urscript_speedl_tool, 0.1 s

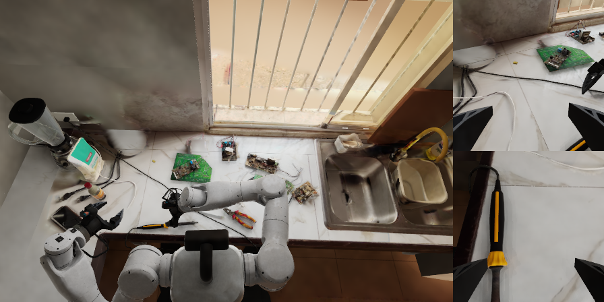R -248 1221 354, -57 82 -1, -1 0 100, 89. L -452 1065 331, 32 57 76, 92 0 -38, 90. Camera 1280, 2 87 50, 100 -2 0

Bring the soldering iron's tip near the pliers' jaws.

speedl(in_tool([0.073, -0.105, 0.058, 0.11, -0.02, -0.17]), a=5) # right
rq_move(1) # right
speedl(in_tool([0.000, 0.000, 0.000, 0.00, 0.00, 0.00]), a=5) # left
rq_move(0) # left
